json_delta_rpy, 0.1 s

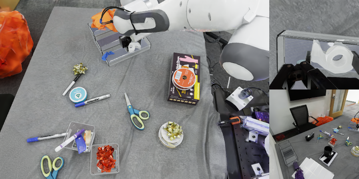R 590 -483 35, -2 1 -100, 78 63 -1, 71. Camera 539 137 742, 3 -46 -89, -100 -7 0

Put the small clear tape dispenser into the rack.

{"arm": {"position": {"x": 0.1, "y": -0.1, "z": -1.2}, "grip": 0.36}}
